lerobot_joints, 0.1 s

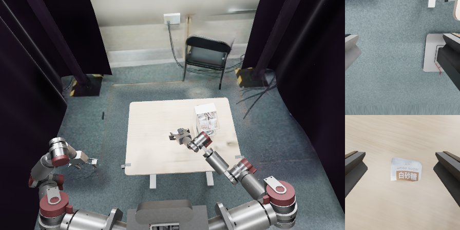R joints 146 -93 -115 -56 7 65 23, 581 -60 97, 66 23 -72, 34 -94 1, 71. L joints 36 47 -66 -115 -79 129 -69, 318 466 219, 1 -2 -100, 2 -100 2, 82. Camera -84 -30 1398, 53 0 -85, -4 -100 -2
{"right_j1.pos": 146.3, "right_j2.pos": -93.1, "right_j3.pos": -115.5, "right_j4.pos": -56.2, "right_j5.pos": 7.3, "right_j6.pos": 65.5, "right_j7.pos": 22.7, "right_grip.pos": 86, "left_j1.pos": 36.4, "left_j2.pos": 47.0, "left_j3.pos": -65.5, "left_j4.pos": -114.6, "left_j5.pos": -78.8, "left_j6.pos": 128.7, "left_j7.pos": -68.9, "left_grip.pos": 99}

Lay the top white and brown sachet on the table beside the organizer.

{"right_j1.pos": 146.6, "right_j2.pos": -93.4, "right_j3.pos": -115.4, "right_j4.pos": -56.5, "right_j5.pos": 6.8, "right_j6.pos": 66.2, "right_j7.pos": 23.1, "right_grip.pos": 87, "left_j1.pos": 36.4, "left_j2.pos": 47.0, "left_j3.pos": -65.5, "left_j4.pos": -114.6, "left_j5.pos": -78.8, "left_j6.pos": 128.7, "left_j7.pos": -68.9, "left_grip.pos": 99}
